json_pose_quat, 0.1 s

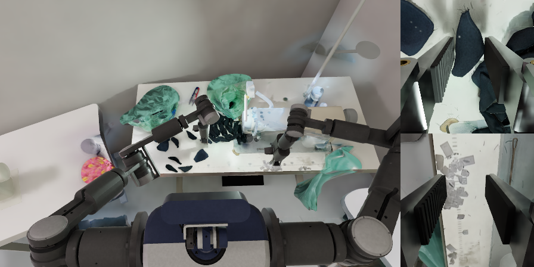R 379 -309 91, 10 -1 -99, 99 -1 10, 35. L 501 -19 42, -1 -5 -100, 99 -14 0, 27. Camera -44 3 1221, 44 0 -90, -2 -100 -2
{"right": {"position": [0.379, -0.309, 0.091], "rotation": [0.039, 0.712, 0.701, 0.034], "gripper": 0.035}, "left": {"position": [0.501, -0.019, 0.042], "rotation": [0.016, 0.755, 0.655, -0.019], "gripper": 0.027}}

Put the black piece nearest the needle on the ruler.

{"right": {"gripper": 0.037}, "left": {"position": [0.500, -0.006, 0.054], "rotation": [0.028, 0.775, 0.631, -0.024], "gripper": 0.023}}
